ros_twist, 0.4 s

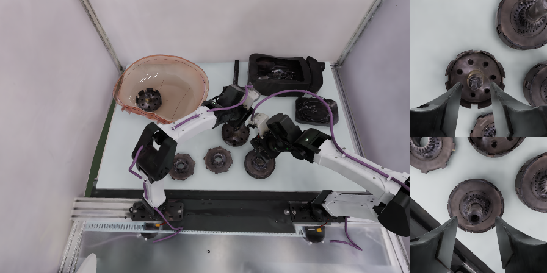R 206 -100 142, 40 43 -81, 72 -69 -1, 53. L 349 -20 126, 44 -51 -74, -76 -65 -1, 39. Camera -156 64 950, 46 6 -88, 2 -100 -6

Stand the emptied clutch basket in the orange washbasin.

right_twist: {linear: {x: 0.000, y: 0.001, z: -0.003}, angular: {x: 0.00, y: 0.00, z: 0.00}}
right_gripper: {position: 0.054}
left_twist: {linear: {x: 0.001, y: 0.001, z: -0.002}, angular: {x: -0.01, y: -0.01, z: 0.01}}
left_gripper: {position: 0.038}
